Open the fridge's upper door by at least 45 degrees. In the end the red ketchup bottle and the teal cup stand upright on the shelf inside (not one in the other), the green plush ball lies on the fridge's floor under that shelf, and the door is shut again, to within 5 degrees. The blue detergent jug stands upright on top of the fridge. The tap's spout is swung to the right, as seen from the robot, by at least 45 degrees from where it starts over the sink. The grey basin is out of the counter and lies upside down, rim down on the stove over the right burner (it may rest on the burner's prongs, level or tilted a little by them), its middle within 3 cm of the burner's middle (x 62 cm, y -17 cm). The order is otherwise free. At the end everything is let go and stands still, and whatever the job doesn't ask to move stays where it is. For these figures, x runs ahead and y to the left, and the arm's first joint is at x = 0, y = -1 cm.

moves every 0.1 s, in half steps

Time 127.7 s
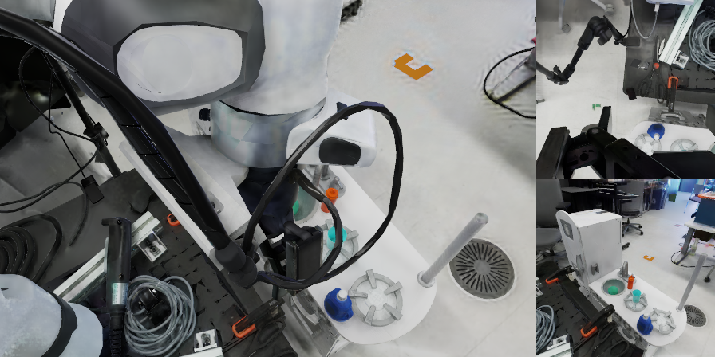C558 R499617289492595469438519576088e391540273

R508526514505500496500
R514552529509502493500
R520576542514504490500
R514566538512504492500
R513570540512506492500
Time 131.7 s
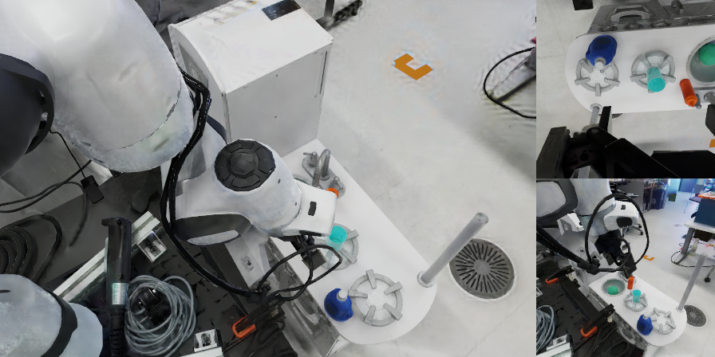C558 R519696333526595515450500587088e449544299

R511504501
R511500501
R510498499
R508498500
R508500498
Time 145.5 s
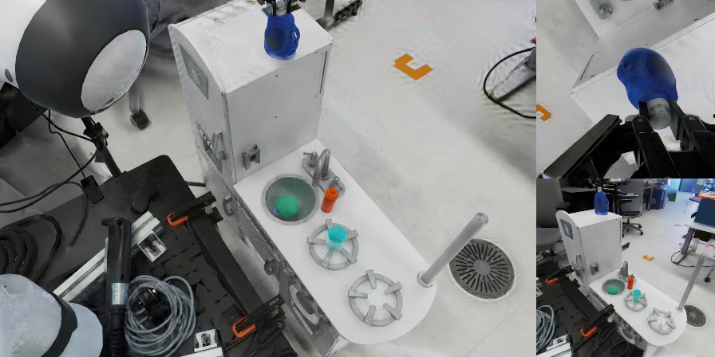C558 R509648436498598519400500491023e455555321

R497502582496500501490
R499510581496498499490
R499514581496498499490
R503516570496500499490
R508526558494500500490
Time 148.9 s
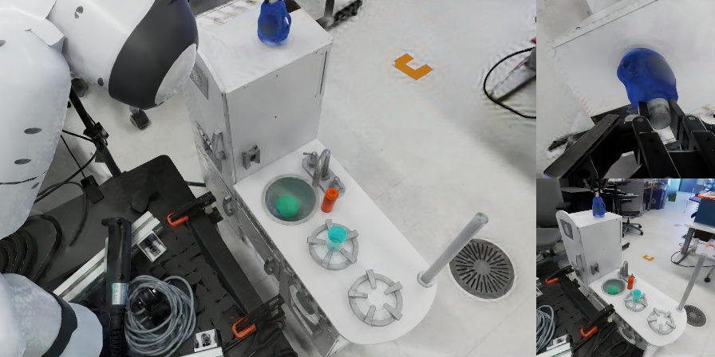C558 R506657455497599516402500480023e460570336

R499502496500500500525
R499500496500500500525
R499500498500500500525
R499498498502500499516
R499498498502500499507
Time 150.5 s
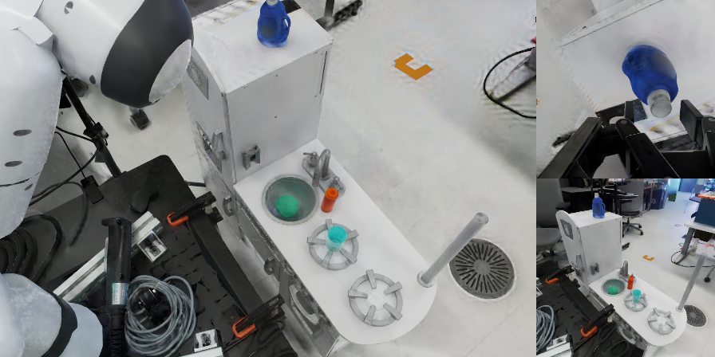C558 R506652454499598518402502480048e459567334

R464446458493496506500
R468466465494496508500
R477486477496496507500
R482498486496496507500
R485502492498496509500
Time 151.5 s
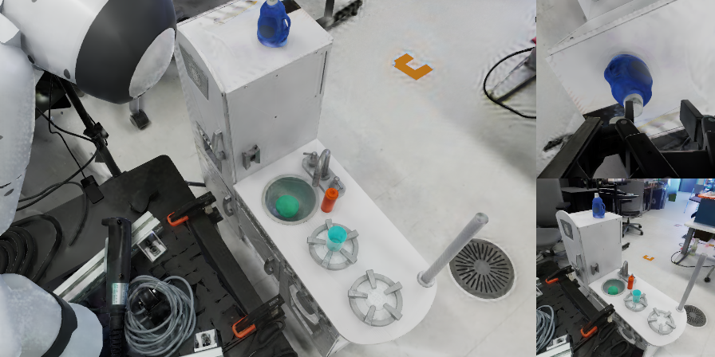C558 R502647449495599515402499478048e457562330

R504494505
R504496505
R504500505
R501502504
R501504504
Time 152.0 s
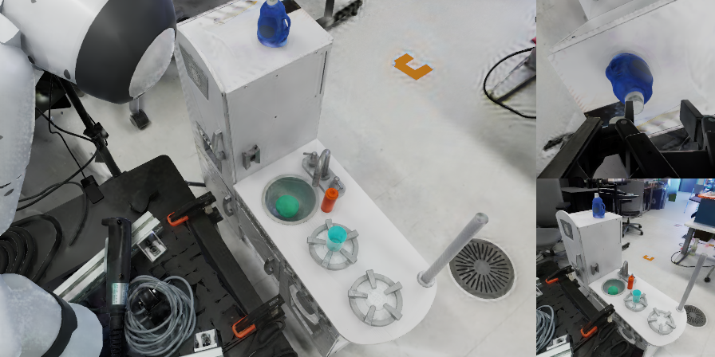C558 R502646449495599515402499478048e457562330

R499504504
R501504504
R485524490500494500460
R468544474500486500460
R453560459500482500460
R448568448502480499466
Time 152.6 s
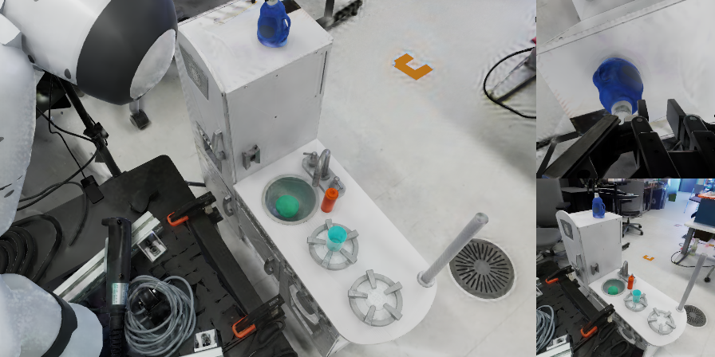C558 R499650448493599513404497473025e457562330

R459554449503484497476
R457550441505484495486
R454550438505482495500
R449554433505480495500
R448560431505478495500
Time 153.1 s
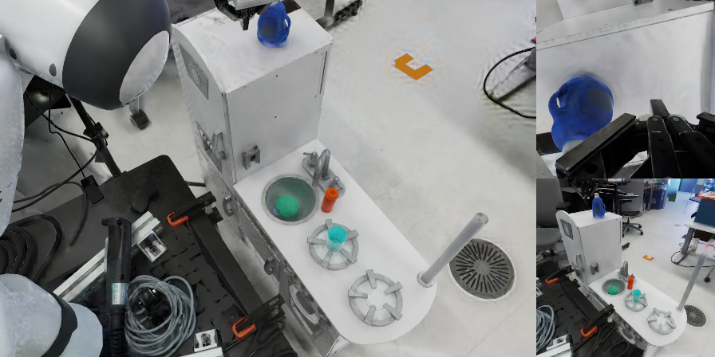C558 R490664440490599512408496460000e457559326

R449564433505476496500
R449566435507476496500
R445564436510474497500
R443562437510470497500
R447552442510472497500
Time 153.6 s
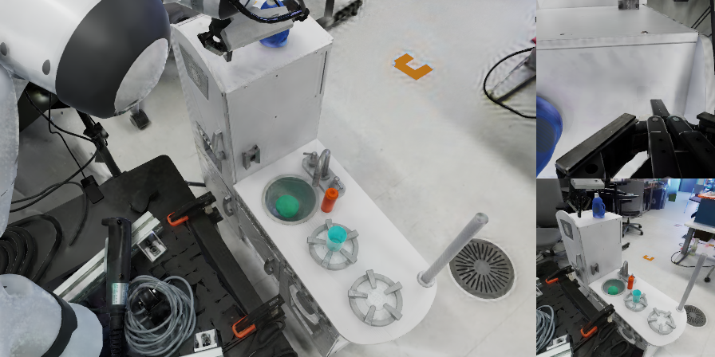C558 R480678431486598512417495445000e458557322

R440532440510476499500
R433516436512478499500
R427504429514480498500
R421500424515480500500
R412500422514480505500
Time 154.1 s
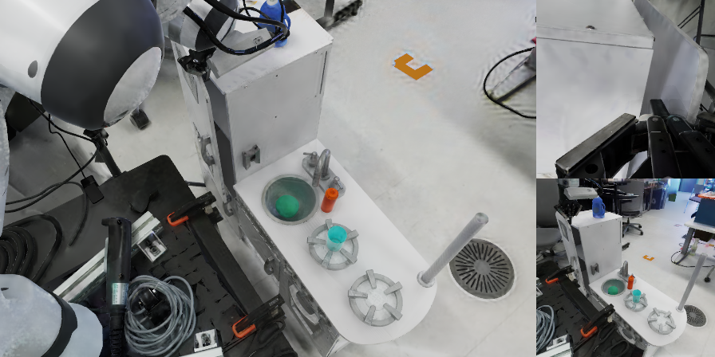C558 R467682423478596517426495433000e457554317

R412502422512480505500
R412504429514480506500
R412504437516480506500
R410506444516480506500
R411506454516482504500
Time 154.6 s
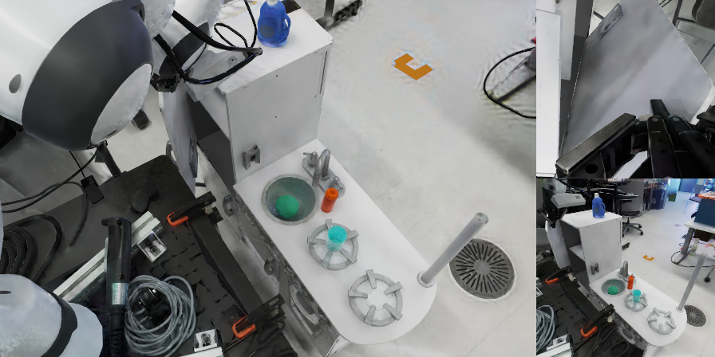C558 R449682415466592521437494423000e457551310

R418506465515486502500
R427506474515488500500
R445506482513492501500
R455504487511494501500
R465504493511496501500
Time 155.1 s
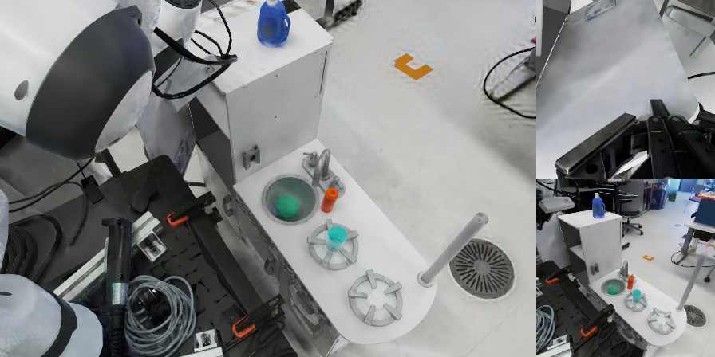C558 R436683412461589523443496418000e458550308

R468502496511496501500
R472502497508496500500
R474502497508498500500
R482502497508498498500
R485502498508498498500
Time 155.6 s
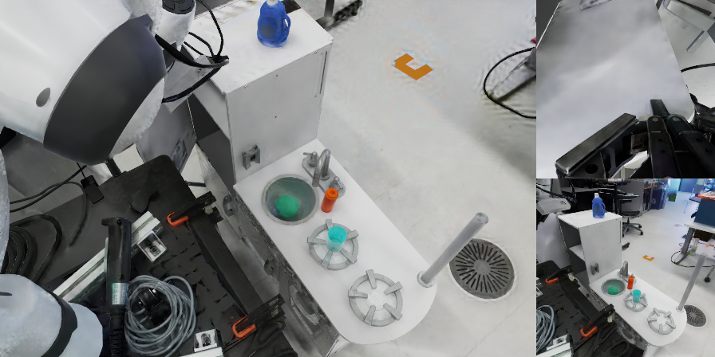C558 R432683412458588523446497416000e460552307

R485502498508498498500
R483502498508500500500
R485502498506500498500
R489502497506500498500
R495502495505502496500
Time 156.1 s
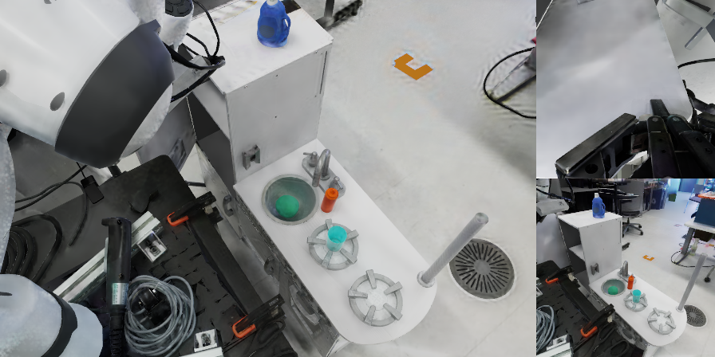C558 R429683412456587524448497415000e461553308

R499500496505502496500
R499500496505502496500
R499500496505502495500
R499502496505502495500
R499502496
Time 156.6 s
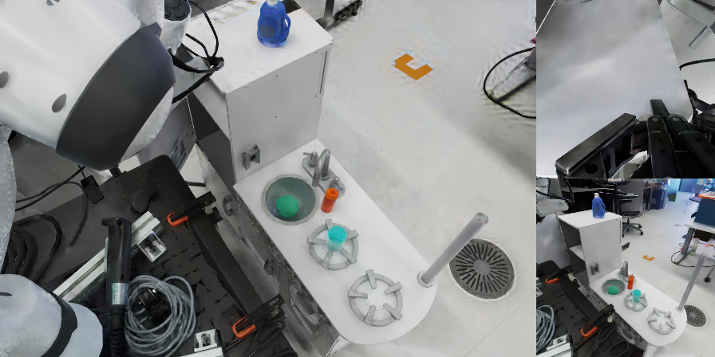C558 R429683412457587526447499415000e461553307

R499500496
R499500496
R499498496
hold
hold
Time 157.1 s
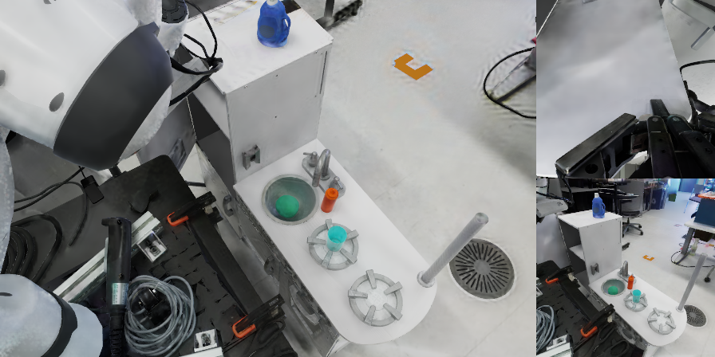C558 R429683412458587527447500416000e461552307

hold
hold
hold
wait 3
R527516493495506495500
R552530486489512489500
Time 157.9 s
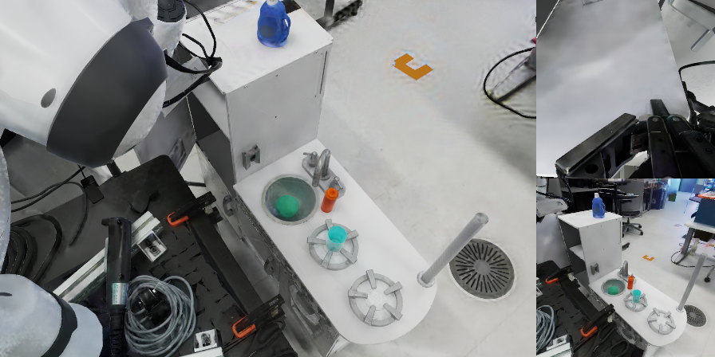C558 R429683411459587526447501415000e460552307

R578544481485518481500
R570538485485516481500
R578532489488518478500
R587528493489520476500
R599530490488522472500
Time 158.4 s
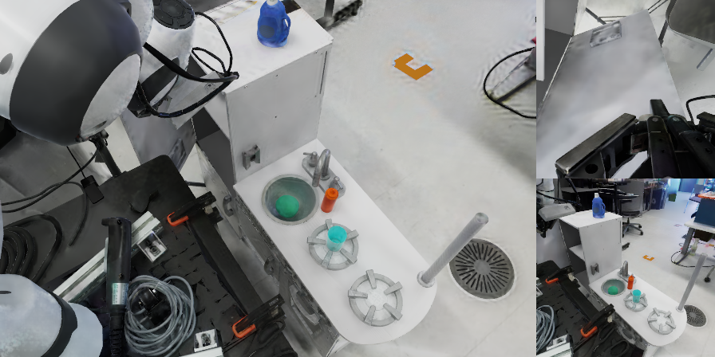C558 R442691406470593522438498422000e455550311

R583526492490516478500
R582524490490516480500
R586528487490518480500
R595534482490522478500
R577530485493518483500
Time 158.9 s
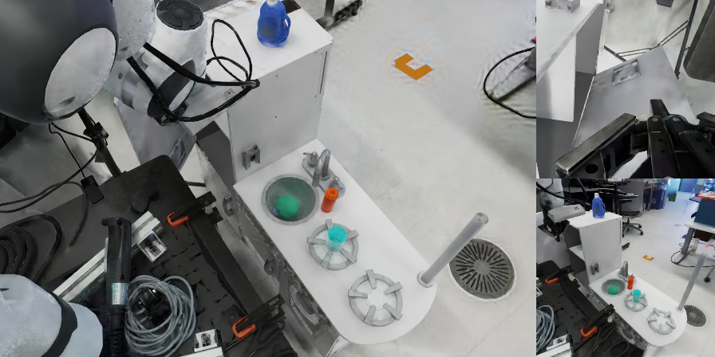C558 R457695403483597519429501429000e451549314

R577530487493518483500
R582534488494518485500
R592538487493520483500
R570534491494516487500
R570540497497516488500
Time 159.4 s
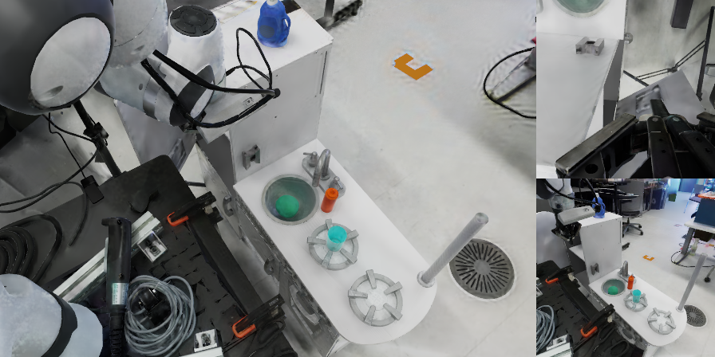C558 R471698400494598517422506438000e450550317

R573550503497516488500
R584560504497518488500
R568560504498514492500
R569568510498514492500
R572574513500516492500
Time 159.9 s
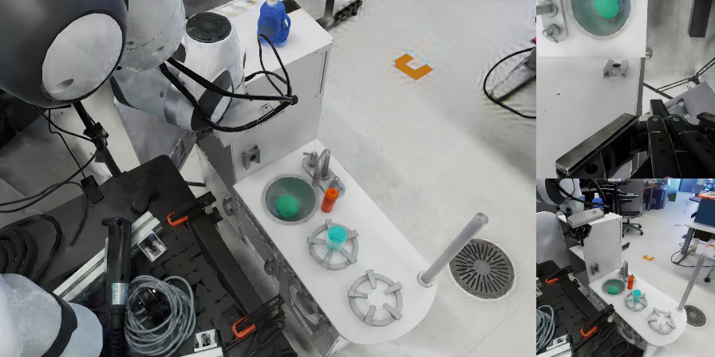C558 R482701400501598517417511445000e451552321

R583580517500518492500
R568574514498514492500
R569580518500514492500
R572584522502516491500
R579590524502516491500
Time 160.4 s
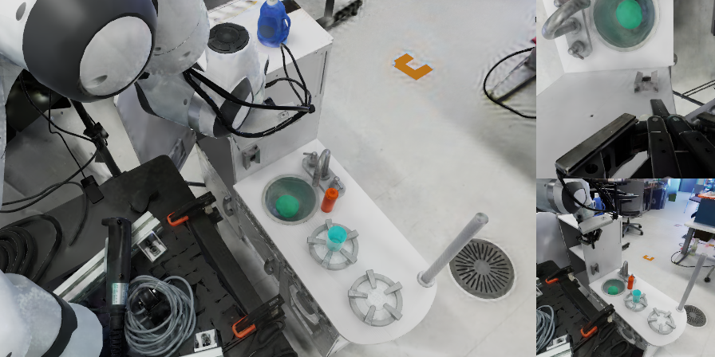C558 R496709404509598520412517456000e455560329

R565584517500512494500
R567590519500512494500
R568594523502514491500
R576600527504516491500
R562592520502512491500
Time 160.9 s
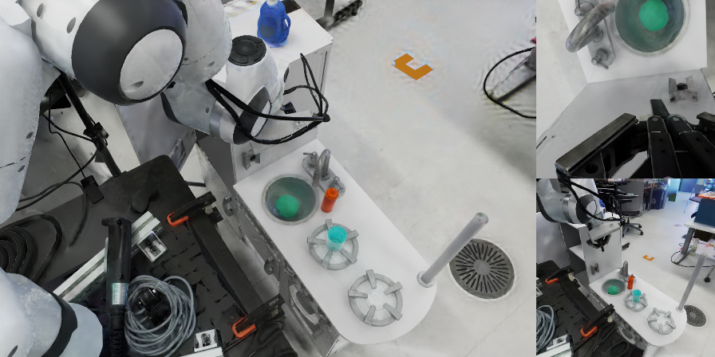C558 R507716409514597522409521464000e459568335

R560598523502514493500
R563602524504516493500
R568608529506518490500
R556598522504514491500
R552606523502516491500
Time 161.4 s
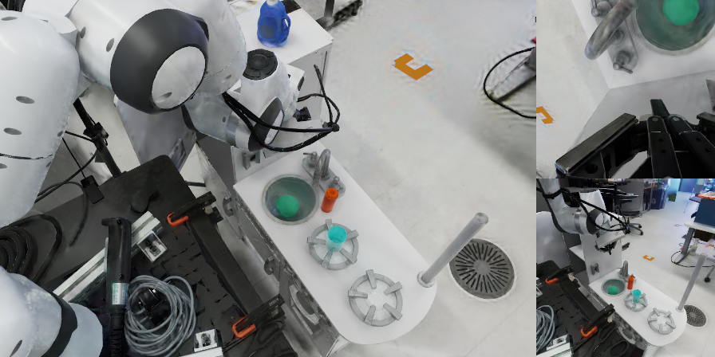C558 R517725415520595525407526475000e463580342

R551612526502518491500
R551616527503520489500
R545622496501526487500
R536626465497532488500
R525608456495526491500
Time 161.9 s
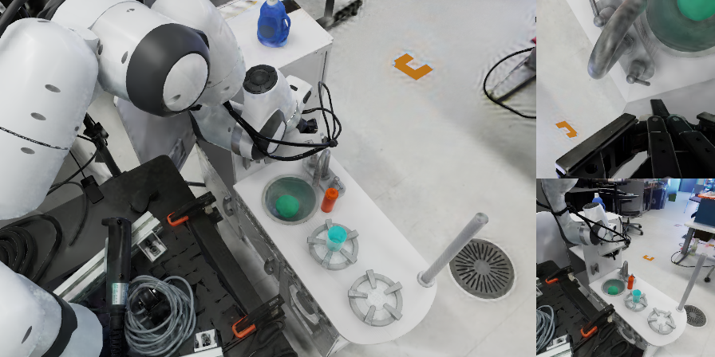C558 R524739418528593524405530492000e461595350

R531582438494522493500
R543558422495522495500
R555544404495524497500
R545538415495518497500
R551538422494518500500
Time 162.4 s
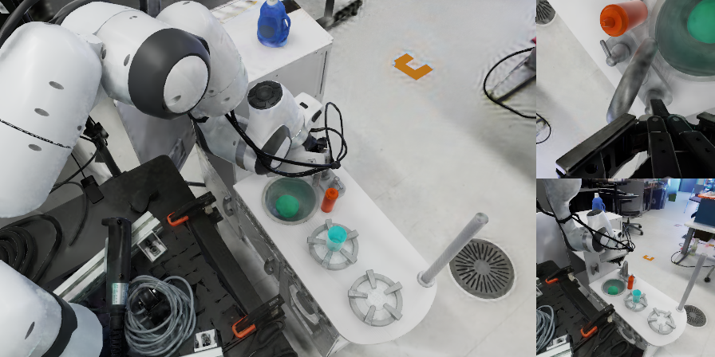C558 R531743409532593519405532506000e461599351

R561538427495520504500
R574540430495522505500
R559540442493516504500
R533538454495522512500
R503536464497530518500
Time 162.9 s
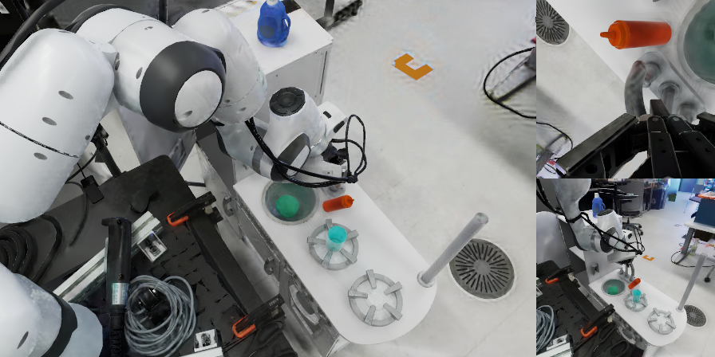C558 R542742402533593516407530520000e465599348

R459548470496532524500
R429558468497530526500
R409562465497526526500
R408578459497524526500
R412590450495524526500
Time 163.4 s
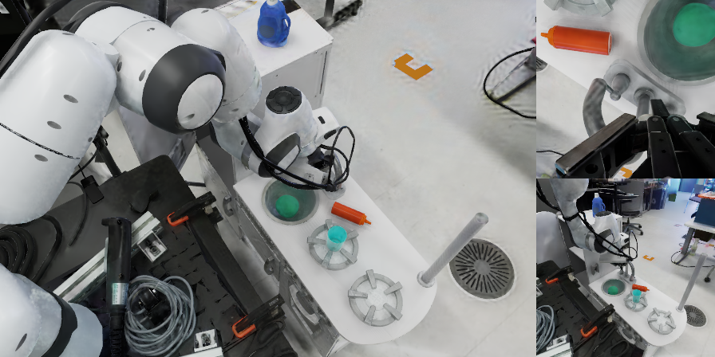C558 R532747403523596515409516537000e466599348

R419598447495522526500
R439590450495516520500
R452590453495514518500
R459586455494512516500
R464584458495512514500
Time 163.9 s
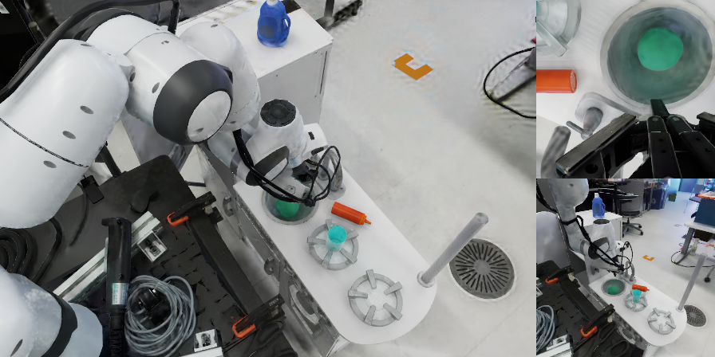C558 R522756401515598514412506546000e468603347

R469580463495510512500
R476574467495508512500
R481568470494506510500
R483566469494504510500
R483564469494504508500
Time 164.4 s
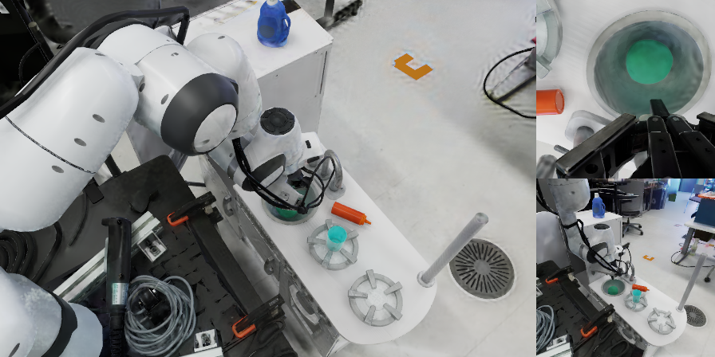C558 R518761400511598515413502550000e469606346

R483564467494504508500
R481564468494504508500
R483560469494504508500
R487554468493504506500
R492550469493502506500
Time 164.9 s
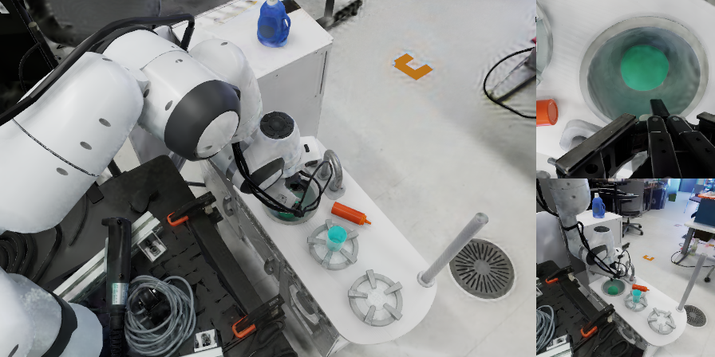C558 R517764400510598515414501552000e470608346

R492548469493502506500
R492546469493500506500
R491546467493500506500
R493542473495500504500
R495530483
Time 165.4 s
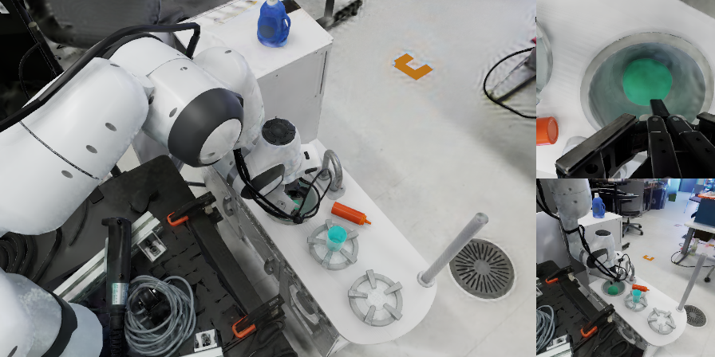C558 R516768396507599513415499553000e471611346

R498514492
hold
R503494503
R502492501
R501494498
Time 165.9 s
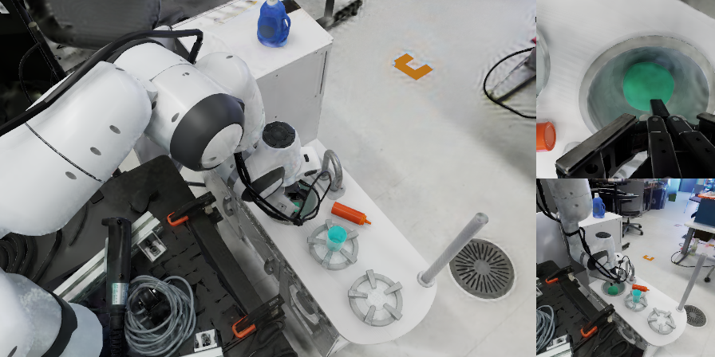C558 R516770396507599513415500552000e471613346

R499496496
R498496494
R498496494
R498496494
R498496494
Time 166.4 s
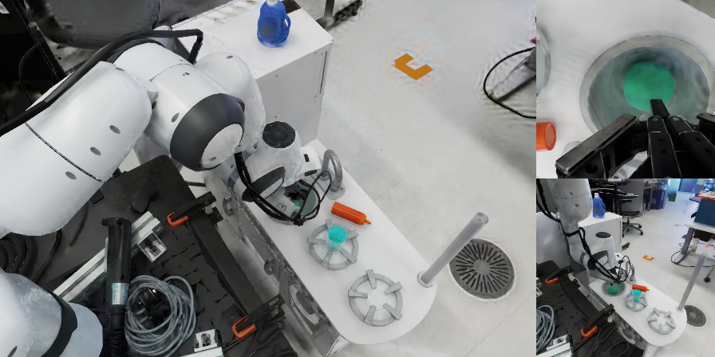C558 R516770396508599513415500552000e471613346

R499496496
R497496497
R497496497
R497496497
R497496497498500501540
R498496499498500501540
R498496499500500500540
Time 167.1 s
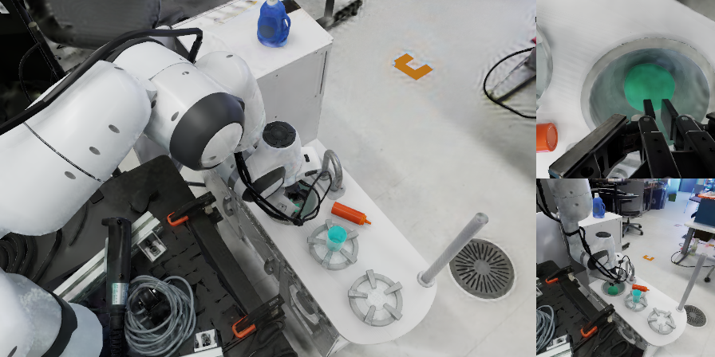C558 R516770396507599512415500552018e471612346

R498498501500500500540
R498500501500500500540
R499502502500500500540
R501502502500500500534
R501502502500500500524
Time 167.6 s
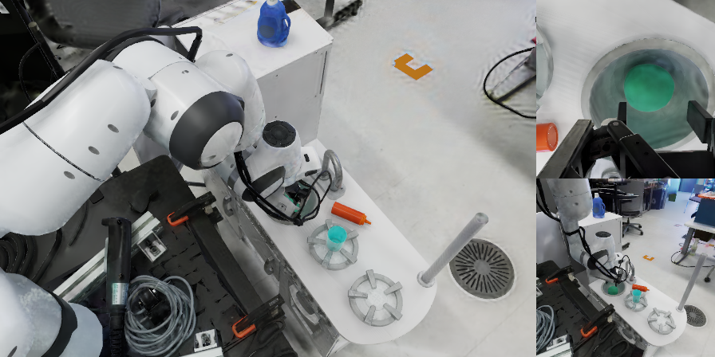C558 R516769396507599512415500552065e471612346

R501502502500500500515
R501502502500500500505
hold
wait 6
R504530507500506500500
R508556512500512500500
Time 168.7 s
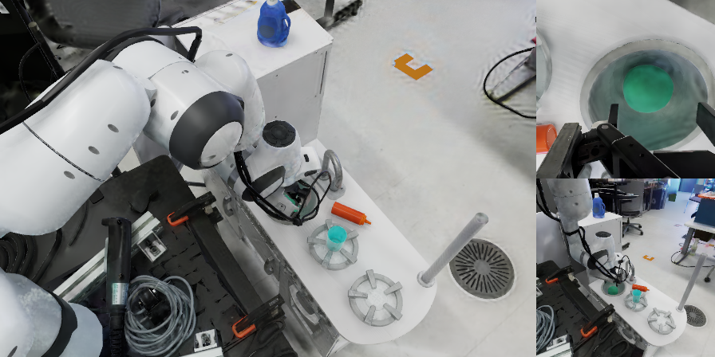C558 R515770396507599512415500553075e471612346

R511574516499516498500
R513574517501514498500
R514572515501514498500
R516566514501514498500
R518558514501512498500
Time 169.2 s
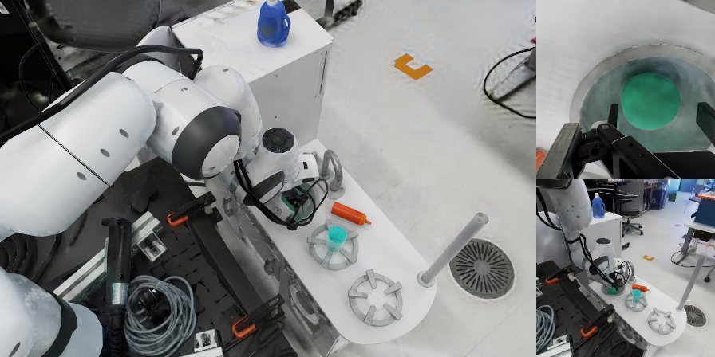C558 R516780397507599510420500559075e469622347

R516550514503512497500
R514544513503510497500
R511536509502508499500
R510532508502508499500
R510532506502508499500
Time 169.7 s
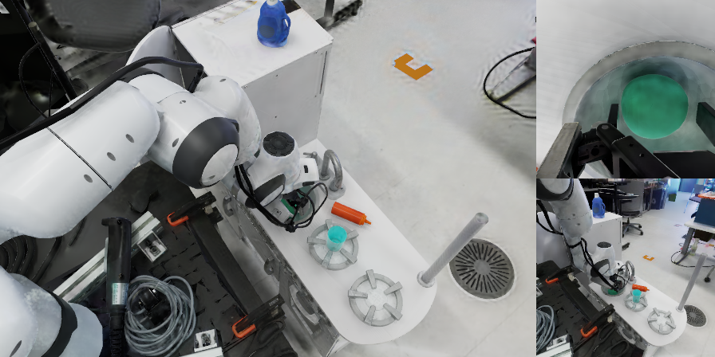C558 R517785398508599510422500563075e468628347

R510532506501508498500
R507534504501508498500
R507530504501506498500
R505524503
R507520502
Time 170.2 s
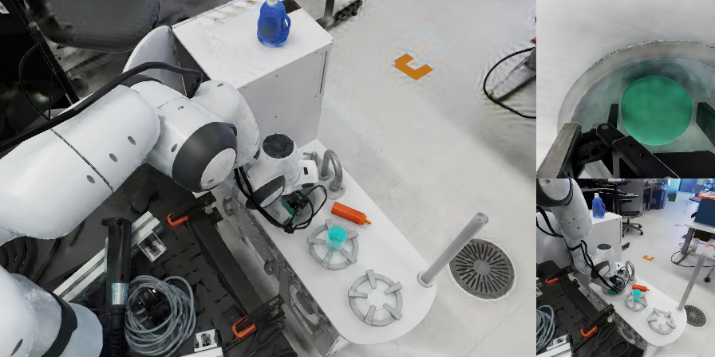C558 R517787399508599510423500564075e467631348

R506516500
R506514500
R504514501
R502512501
R502510501
